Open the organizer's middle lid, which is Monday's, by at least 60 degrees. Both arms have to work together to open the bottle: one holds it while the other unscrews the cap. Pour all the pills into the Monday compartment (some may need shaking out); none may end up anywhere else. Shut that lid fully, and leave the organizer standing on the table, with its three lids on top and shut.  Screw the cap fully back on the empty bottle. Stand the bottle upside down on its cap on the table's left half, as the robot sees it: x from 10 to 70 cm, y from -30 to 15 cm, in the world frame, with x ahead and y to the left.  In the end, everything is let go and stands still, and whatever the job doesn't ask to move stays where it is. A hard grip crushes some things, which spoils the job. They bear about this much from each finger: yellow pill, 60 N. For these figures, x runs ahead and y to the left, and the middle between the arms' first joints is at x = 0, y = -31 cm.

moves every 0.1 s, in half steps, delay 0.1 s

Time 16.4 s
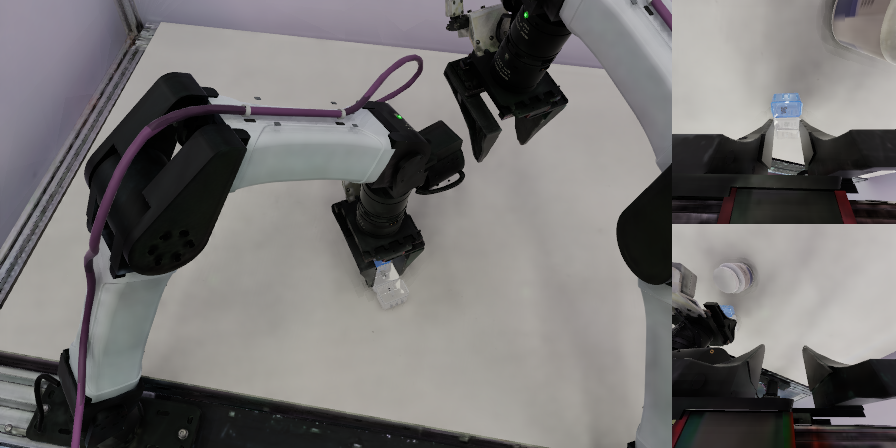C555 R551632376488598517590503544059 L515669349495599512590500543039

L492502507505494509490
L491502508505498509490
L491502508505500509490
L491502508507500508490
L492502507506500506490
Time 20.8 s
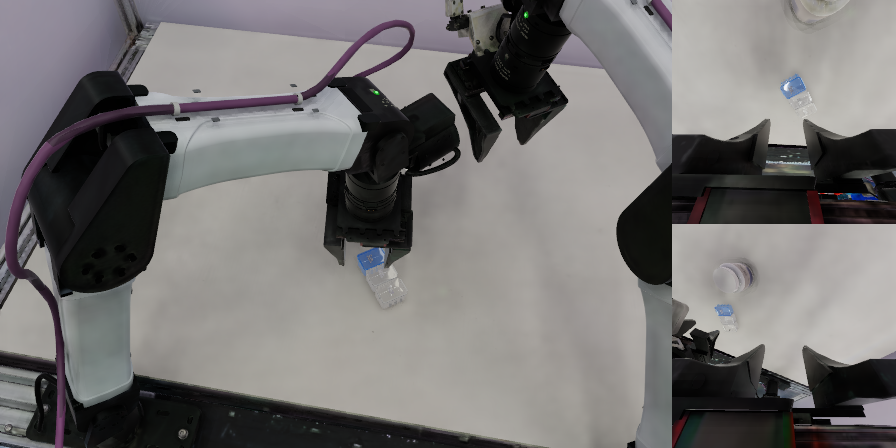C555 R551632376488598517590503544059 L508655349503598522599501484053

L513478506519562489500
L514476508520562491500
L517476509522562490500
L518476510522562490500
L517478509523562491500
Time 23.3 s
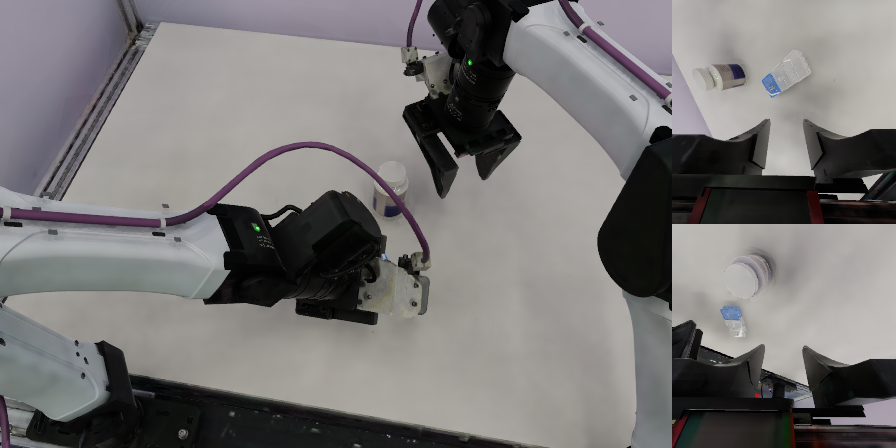C555 R537645370491599511588503547059 L501659343546580539484550415053

R423510480515508505500 L536472509548548490500
R423514480512506505500 L536472509548546490500
R423518476511506503500 L536470509548546490500
R429518477509506504500 L537470511548542490500
R438522478506506503500 L536466509544538488500
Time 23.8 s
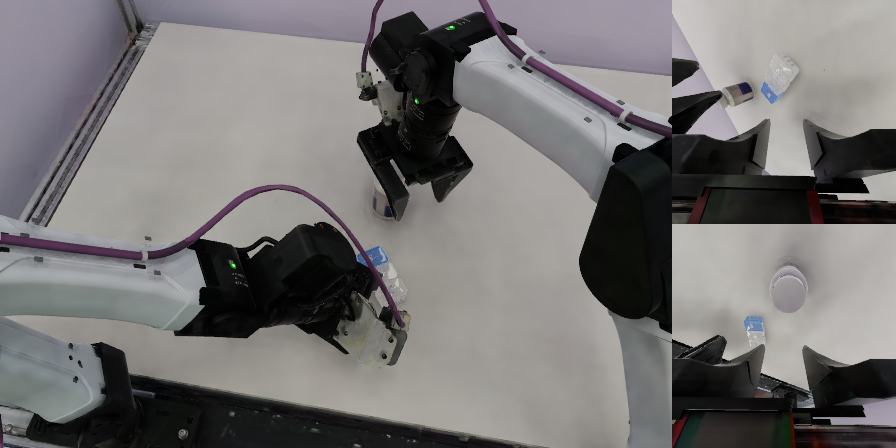C555 R523650365489598515588502547059 L501661342555574540460565435053

R450522483505508501500 L536464509539532487500
R469518490504508500500 L537462511530522484500
R476522491502506499500 L537460511526520485500
R480526489 L533464509524516486500
R481528488 L527470507522516487500
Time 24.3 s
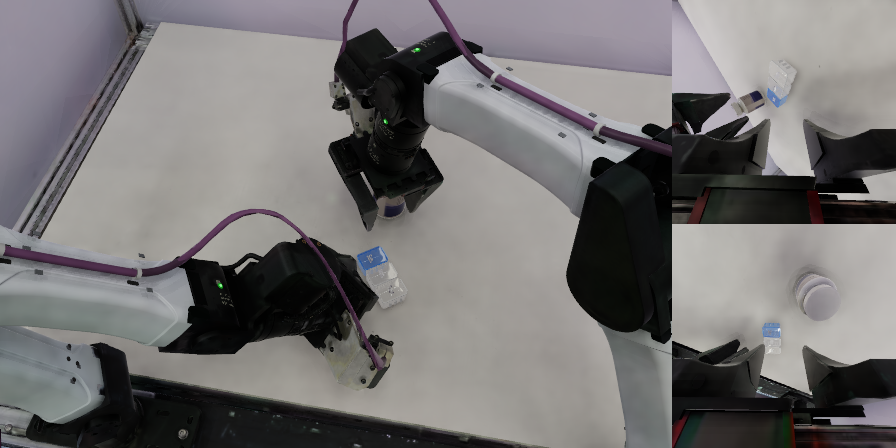C555 R515652363488598518589503545059 L502661342560568542451573452053

R480528486 L525472504521514488500
R482524485 L526470505518512487500
R483522487 L526468505517512485500
R484522489 L526470505517510485500
R486522488 L524472505515510486500
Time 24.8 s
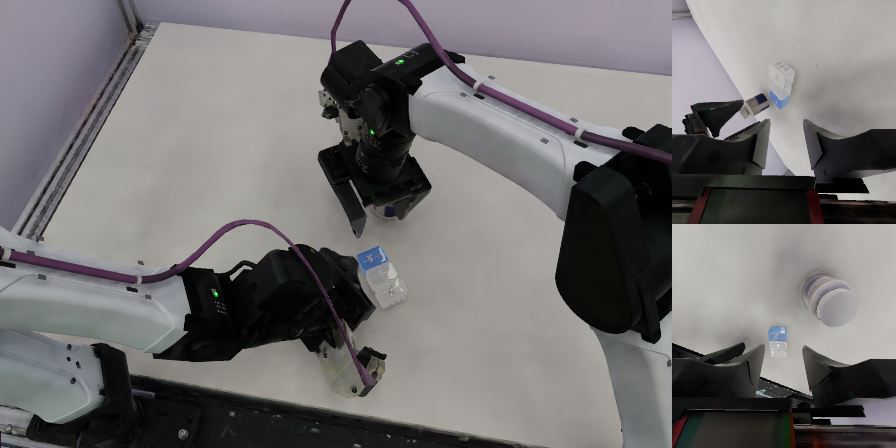C555 R512654362488598518589503545059 L502661342562566542447575460053

R489520490 L525470506512508486500
R493516492 L525470506511506487500
R498512492 L525470506508504486500
R499512494 L524472505508504486500
R500512493 L521476504506502487500
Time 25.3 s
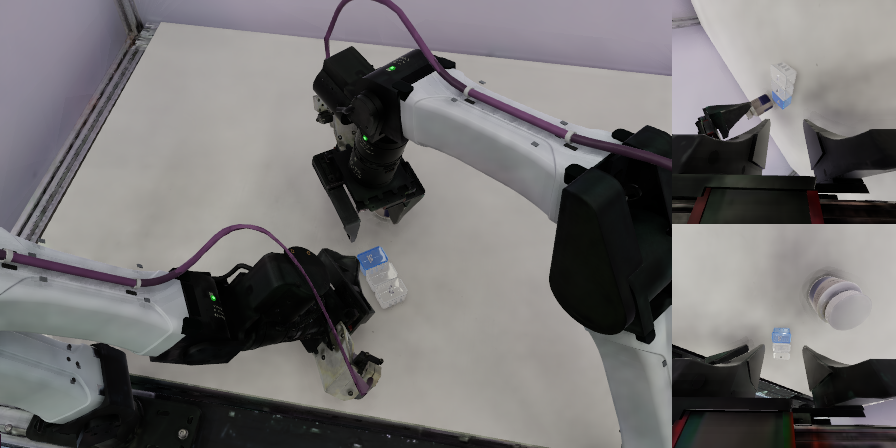C555 R511655361488598518589503545059 L503660342564563543448577465053

R500512493 L516480504504502491500
R500510493 L510488501503500494500
R500506496 L503496501
hold
hold
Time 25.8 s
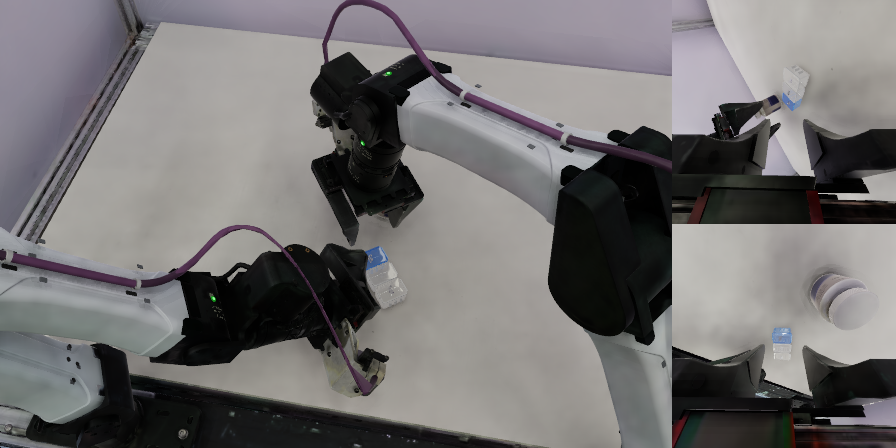C555 R510657360489598518590502544059 L506657343568559544452581467053

L497504499
L497506499
L497506499
L497504499
L496504500
L497504499
L497504499
L497504499
L497504499
L497504499
L497504499
L497504499
L497504499
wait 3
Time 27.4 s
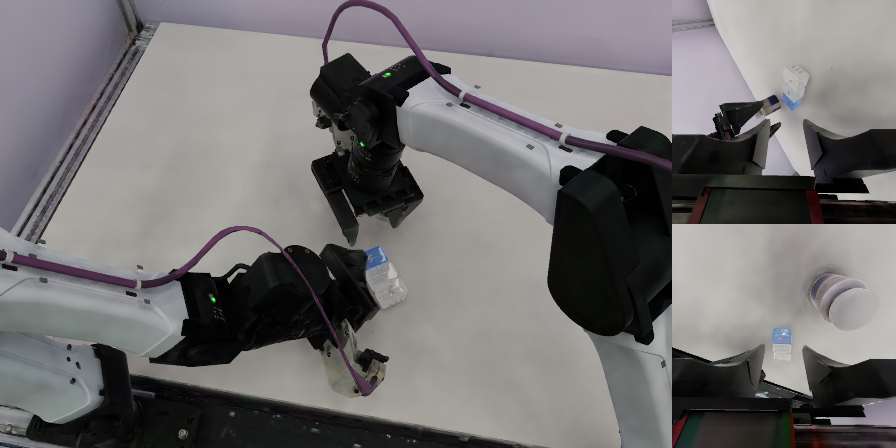C555 R510657360489598518590502544059 L506657342568559544451581467053

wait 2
R500516496499500498500 L511514503496502505493
R502532492495500496500 L522526506494502510493
R501542490491500493500 L528532509494502513495
R498542492492500495500 L538518510496502509500
R496536493495500496500 L542498512499502503500
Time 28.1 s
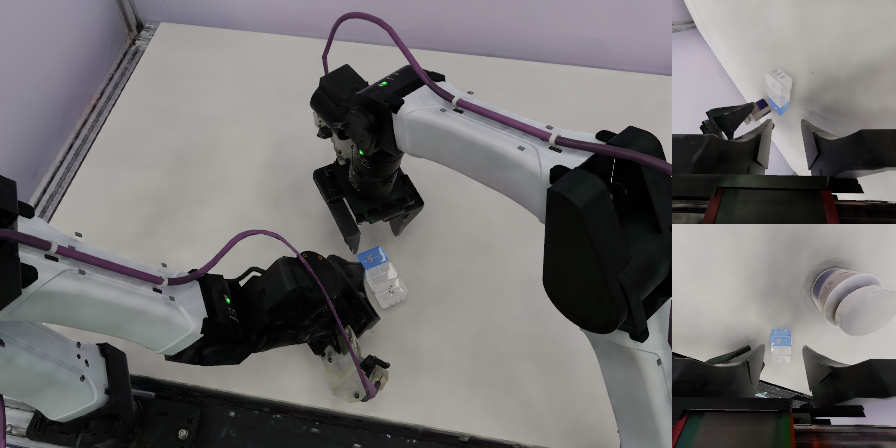C555 R512663359493599514590501544059 L506665343561567542443574464046

R492518495 L537488511
R491510496500500500500 L529488511
R492510498499500498500 L527488510501502497500
R492516495 L528488509
R494518494496502498500 L531486510501502497500
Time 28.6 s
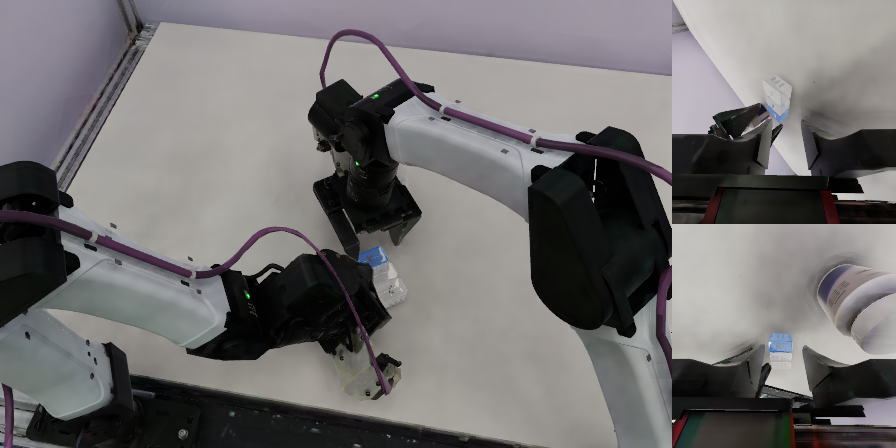C555 R512667358495599511590500544059 L508667343560569541442572463046

R492514495 L531488510
R494510497499502498500 L528486509
R494504497 L526486508
R494502497 L525482506
R493498500 L525482506
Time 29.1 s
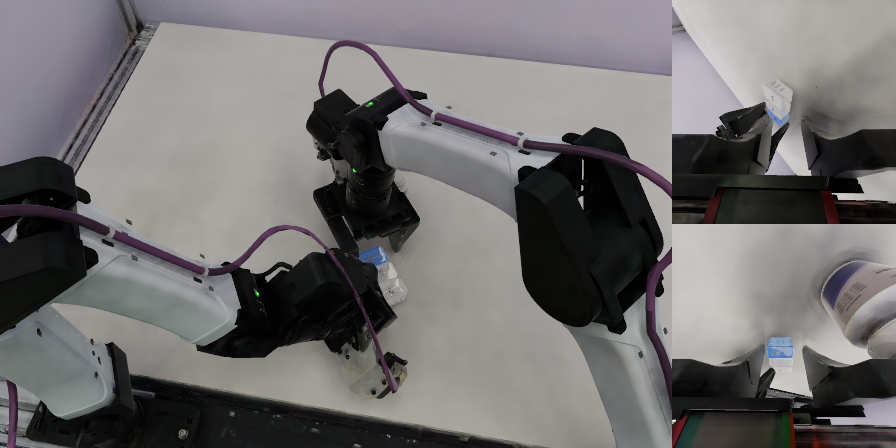C555 R512669357496599510590499544059 L509667344559570541441572463046

R493498500 L525480506501502495500
R493498500 L524482505
R493498500 L521484504
R493498500 L510492501
R495498499
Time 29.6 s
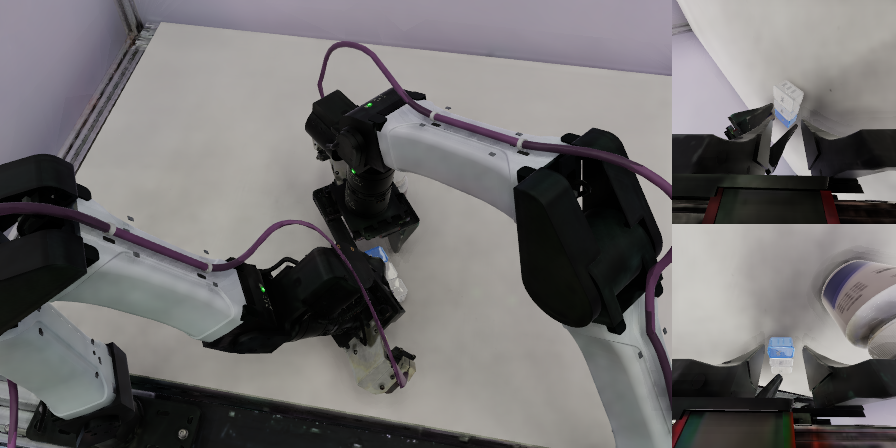C555 R512669357496599510590499544059 L512665345561568541442573464046

R496498500
R497498502
R497496502
R498498501
hold
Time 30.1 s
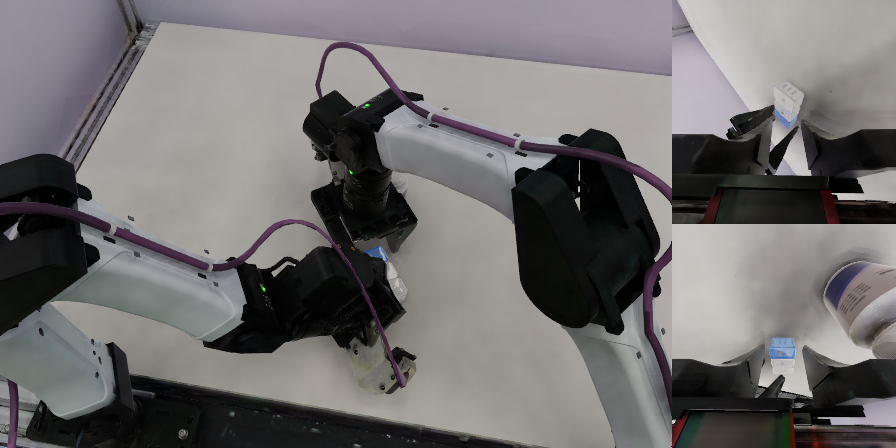C555 R511669357496599510590499543059 L512665345561568541442573464046

hold
hold
R500498500498500501460 L506500503
R500496500498500501460 L513500506
R500496500500500500460 L519500509
R502498499500500500462 L519500509
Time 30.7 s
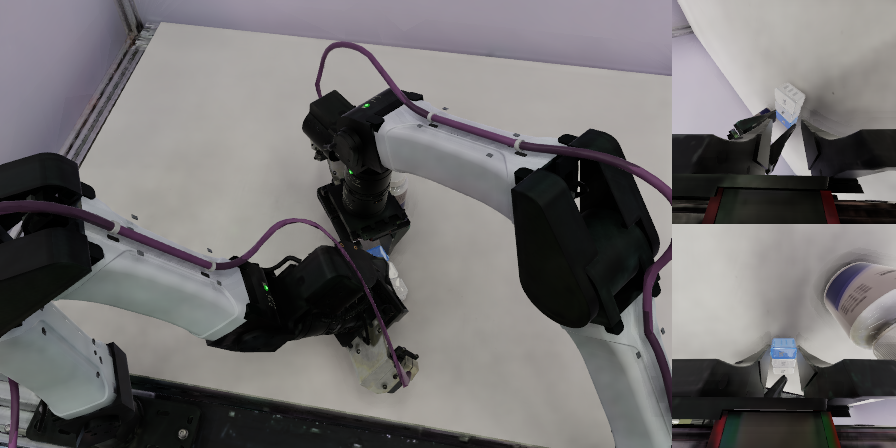C555 R511669357496599510590499543039 L514665345561568541442573464046

R502498499500500500462 L517500509
R502498499500500500462 L512498509502498499500
L507492508501498497500
L506486506501498495500
L503476505502498492500
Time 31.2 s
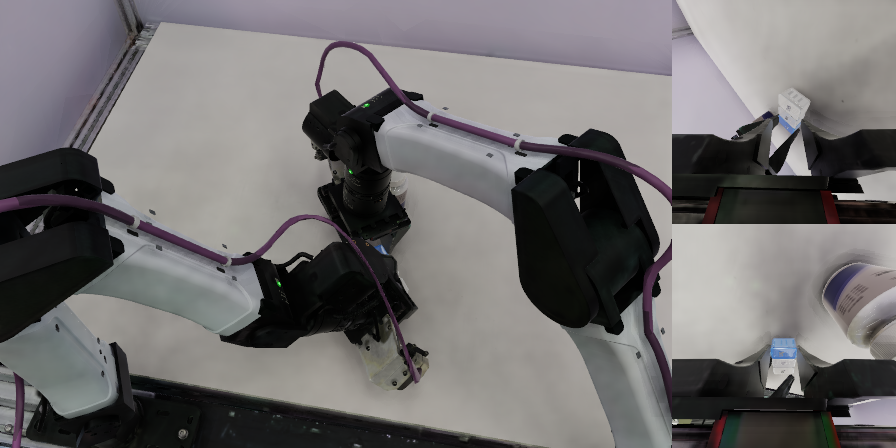C555 R511669358497599511590498543039 L516665346561569540442573464046

L503470505504498491500
L503462505505498488500
L503456505505498485500
L505454504507498484500
L506454503507498484500
L510454506507500484500
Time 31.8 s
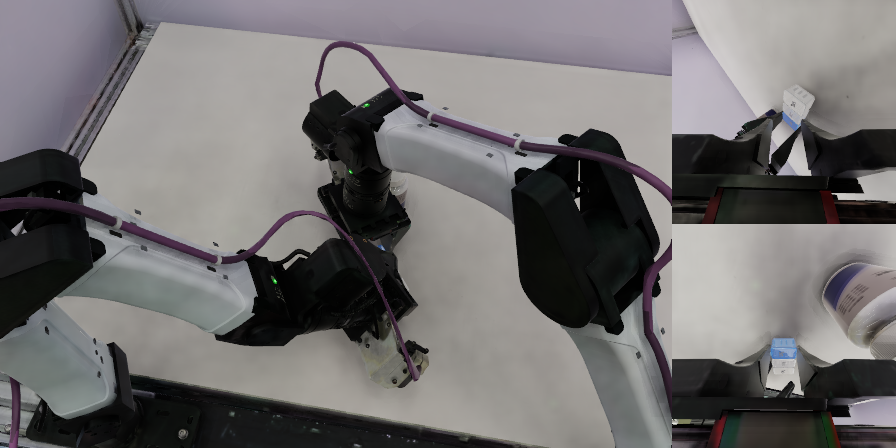C555 R511669357497599511590498544039 L516662346562567541443574464046

L513454506506498483500
L520456511507498484500
L531456514507498484500
L543458521507498484500
L546464524505498485500
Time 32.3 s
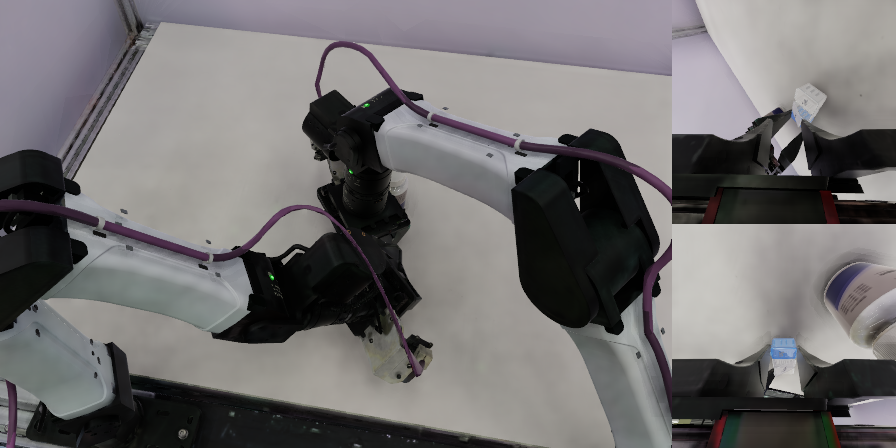C555 R511669357496599510590499544039 L519657347566563542447578466046

L534480519504498491500
L527490514503498494500
L523492515501498495500
L524492516501498495500
L520490514503498494500
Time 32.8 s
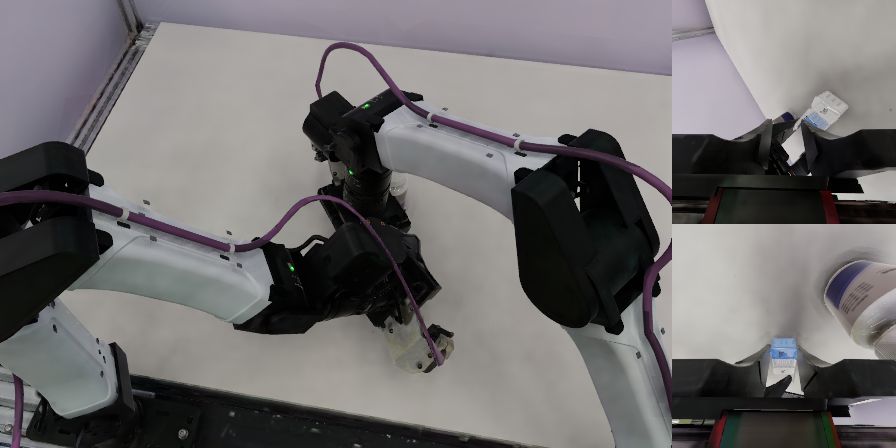C555 R511669357496599510590499544039 L524656349566562542448579466046

L517492513501498495500
L515496514
L519496517
L518496515
L513494513501496495500
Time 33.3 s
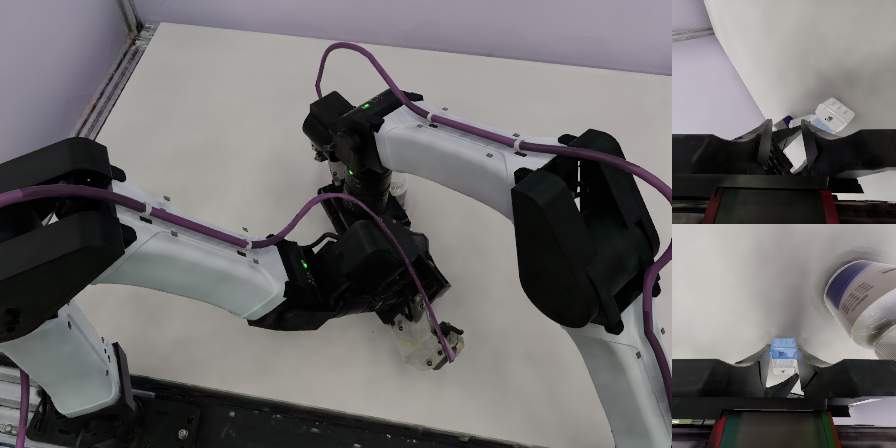C555 R511669357496599510590499544039 L526658350566563542447578466046

L510488513503496494500
L507486512503496494500
L504488511503496494500
L504490511503496494500
L504490511503496494500
L503490510501496495500
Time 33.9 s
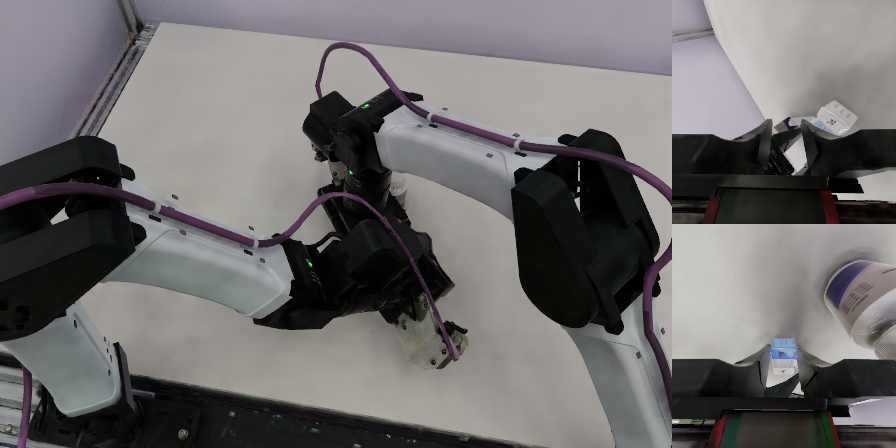C555 R511669357496599510590499544039 L527658350566562542448578466046

L501492509
L500492507
L500496504
hold
hold
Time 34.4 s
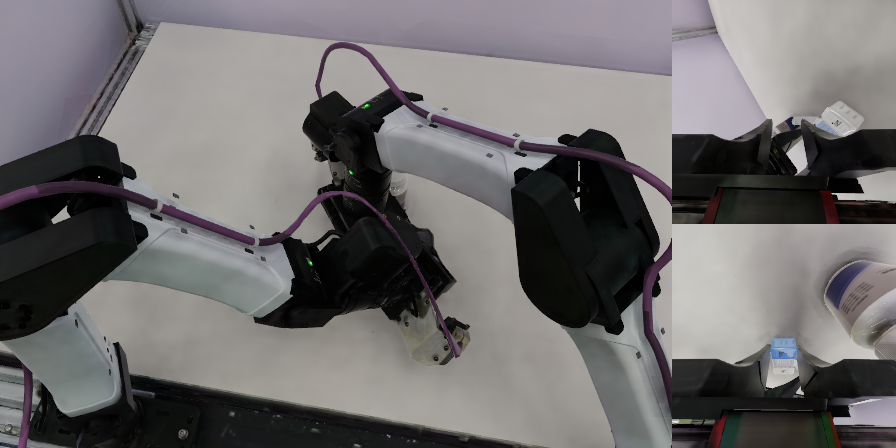C555 R511669357496599510590499543039 L528657351567561543450580466046

hold
hold
R500500500500500500520 L485480486
R500500500500500500520 L470462473
R500500500500500500520 L457442458
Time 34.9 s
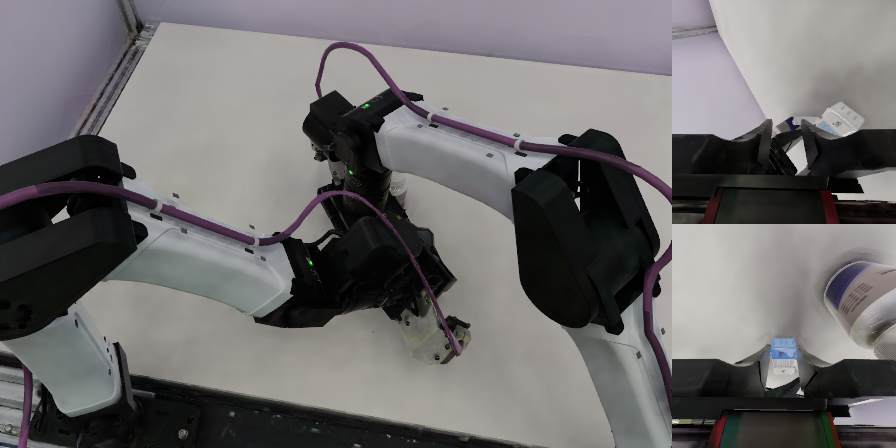C555 R511669357496599510590499543055 L527655351567560544451580465046

L446434448
R497472506506500506500 L434450439499504505500
R494442513511500510500 L422472439495504512500
R498412524520500518500 L403486446496508509500
R503394533528500523500 L392484450497512502500
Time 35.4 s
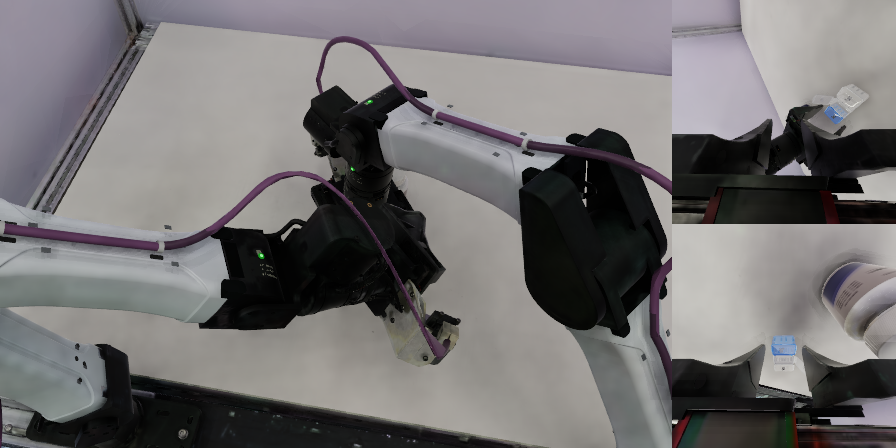C555 R510664358493599514590500543058 L520636344573552545458585468046

R521402536534498526500 L387490462501520495500
R539418542539496526500 L395492471507526489500
R537452539529494518500 L428512480508524493500
R535458547533492517500 L441520474514530496500
R530462552538490517500 L452520470519532496500
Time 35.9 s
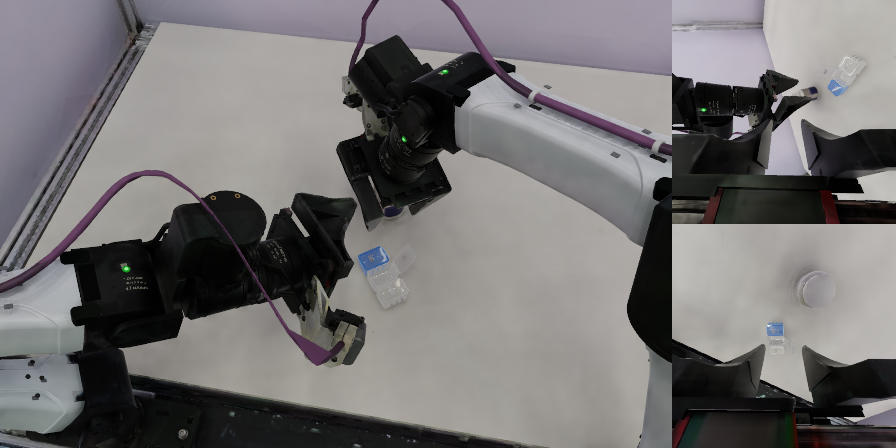C555 R517646363479592534591505542058 L502626341582537543471593476046

R528476539531490514500 L457524474515528498500
R524464544537490515500 L460510475520528495500
R517460553540490516500 L469508472521530497500
R518470547538490513500 L469524474521528499500
R511476542531492510500 L481534472515524505500
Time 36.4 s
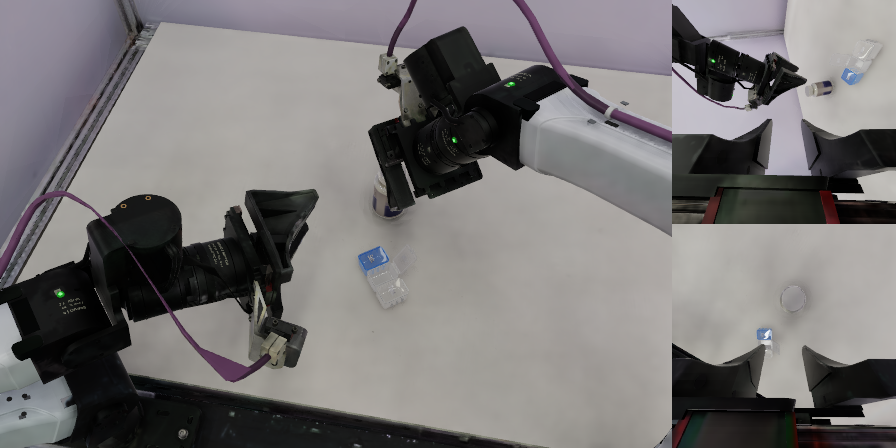C555 R525641366471583548589505545058 L491621342588522542480598492046

R498490543528492509500 L490532471513524506500
R489504541526492508500 L493534472510524508500
R487514538523492507500 L488536479509520507500
R490512538522494506500 L488536479509518507500
R490504538525496506500 L495538475507518508500
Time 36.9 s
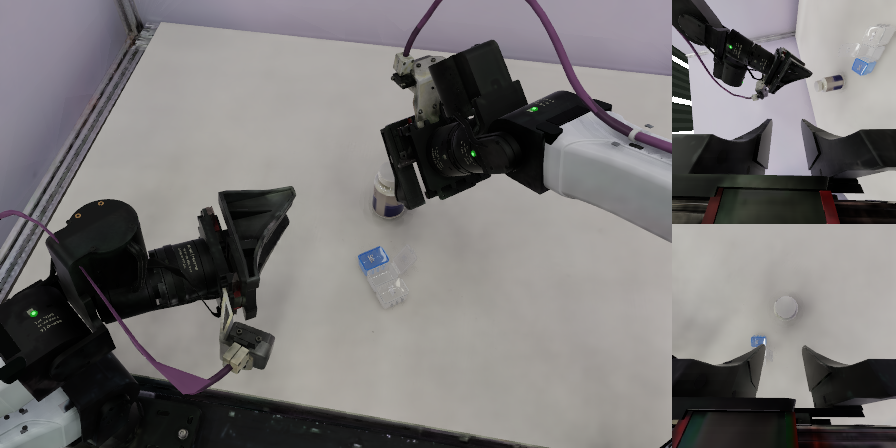C555 R526642368467576556588503548058 L487619341591514539483598503046

R489498541525496506500 L495538475507518508500
R490498538525496506500 L495538480506516506500
R491494536521496504500 L497542483502514508500
R495494531515498503500 L503544482498514508500
R497490527513498502500 L508542482496514509500
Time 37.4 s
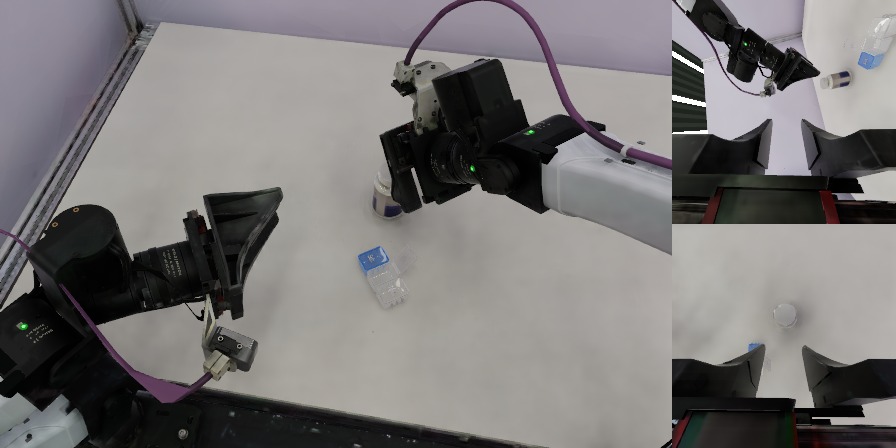C555 R524643371464570561587502549058 L485618340593510536485598511046

R498492524512498500500 L509542483494512510500
R499494522510498501500 L506544487494508510500
R499496519509498499500 L507544489494508510500
R500498516507498500500 L506540490493506509500
R499502510 L505526492496504505500
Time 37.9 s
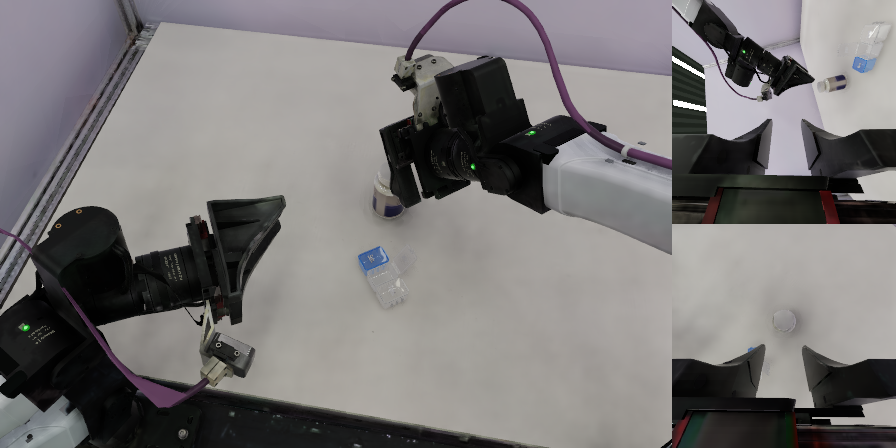C555 R524642373463567564587501549058 L485622339593514533482598510046

R499506505 L503510494
R498508501
R499508498
R501510497
R501510497
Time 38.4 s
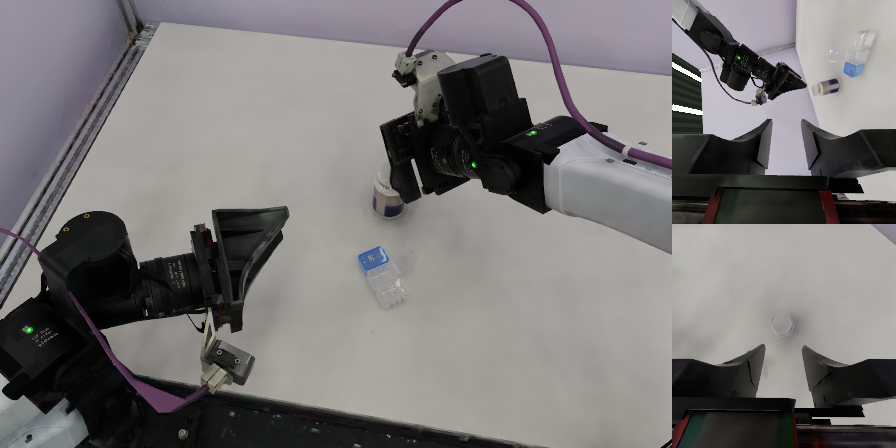C555 R524641374463566565587500550058 L486623338594515532481598509046

R501508497
R500506500
R500506500 L498500504
R499506498 L498500504
R500506500
R499504498
hold
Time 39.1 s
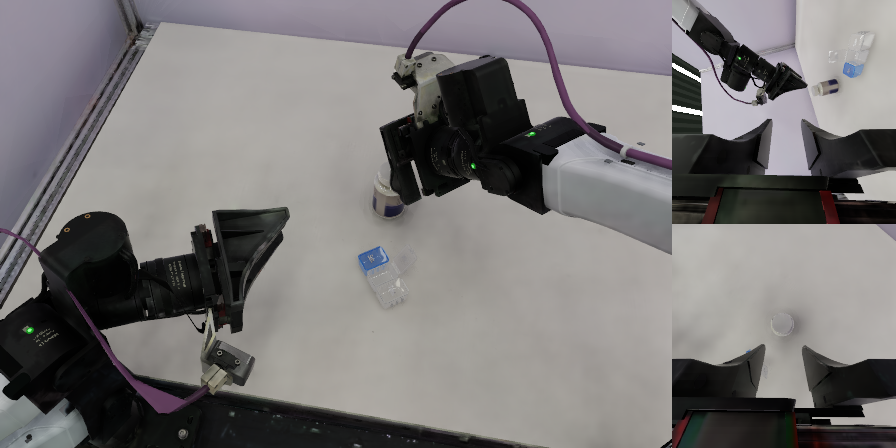C555 R524642374463567565587500550058 L486624338594515532481598509046

hold
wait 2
R492508510496502498500
R485516518494502497500
R480524528494502497500
R480522533494502497500
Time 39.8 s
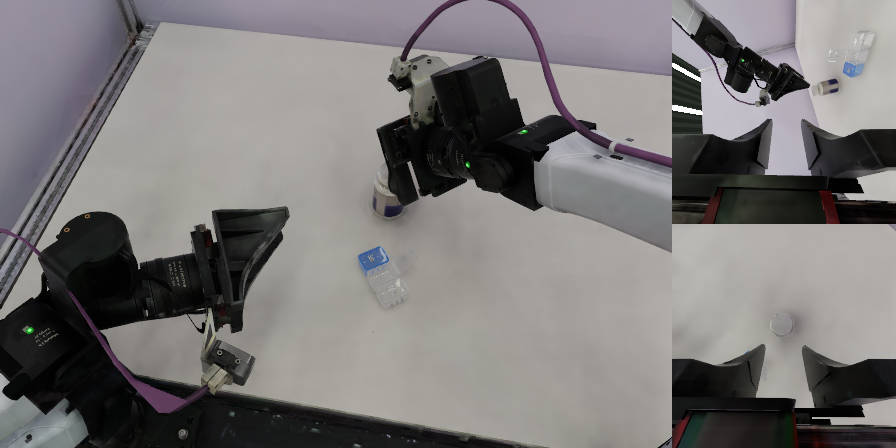C555 R523647377464570562587500550058 L486624338594515532481598509046

R485508523
R485502523
R488500519
R486500520500502500500
R486502520
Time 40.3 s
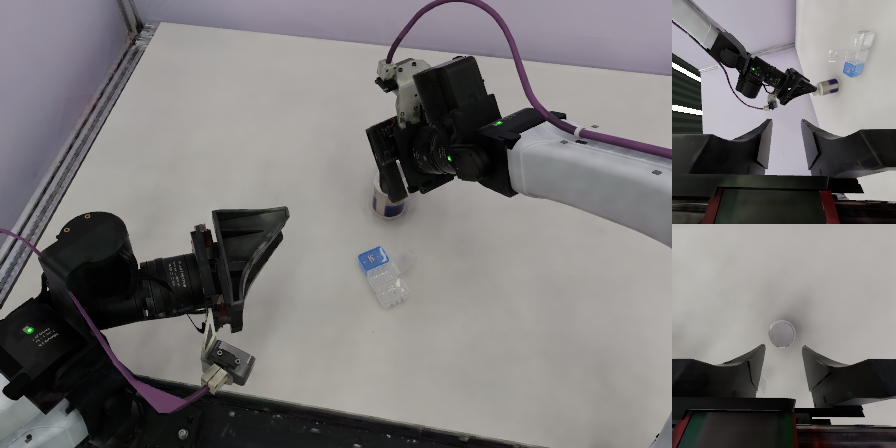C555 R521651379465572560587500550058 L486624338594515532481598509046

R486500520
R488498519
R488498519501502502500
R488494519
R490490515
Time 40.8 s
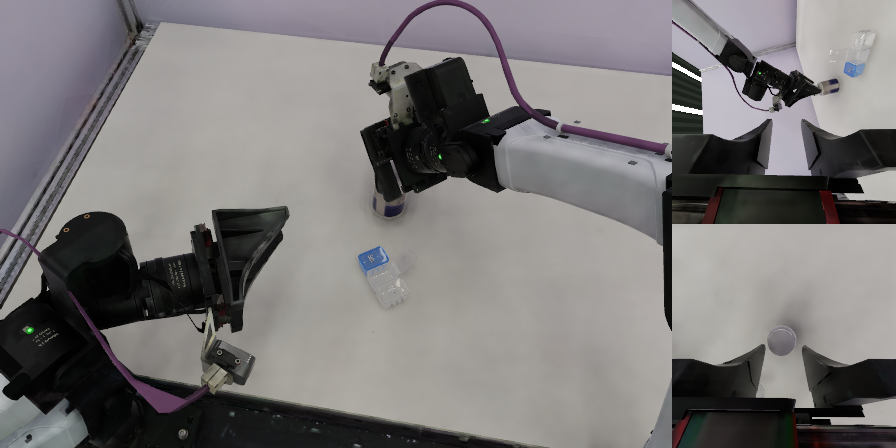C555 R520654382466573559587500550058 L486623338594515532481598509046

R492486510
R493484509
R493484509
R494486506
R498492504
